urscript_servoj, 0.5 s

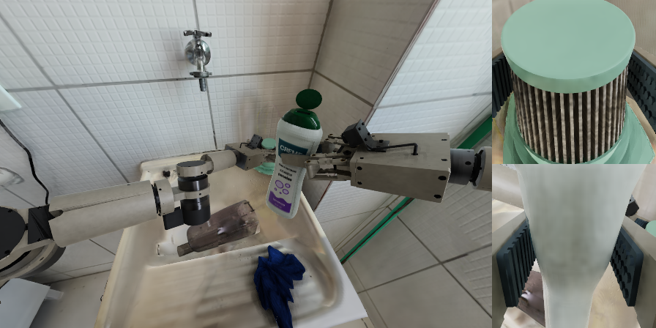R joints 75 65 129 107 -34 -15 -25, 612 -92 242, 59 70 -41, 76 -64 0, 34. L joints -44 108 28 -44 -51 17 -72, 817 -83 86, 69 -60 -41, -64 -77 4, 58. Base. Camera 377 -2 445, 71 0 -70, 0 -100 0
servoj([1.3126, 1.1325, 2.2537, 1.8688, -0.5857, -0.2675, -0.4440]) # right
rq_move(140) # right
servoj([-0.7630, 1.8842, 0.4848, -0.7688, -0.8829, 0.2968, -1.2516]) # left
rq_move(59) # left
set_base([0.000, 0.000, 0.0000])

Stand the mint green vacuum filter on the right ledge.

rq_move(255) # right
servoj([-0.7323, 1.8838, 0.4740, -0.7531, -0.8370, 0.2887, -1.2671]) # left
rq_move(1) # left
set_base([0.000, 0.000, -0.0005])
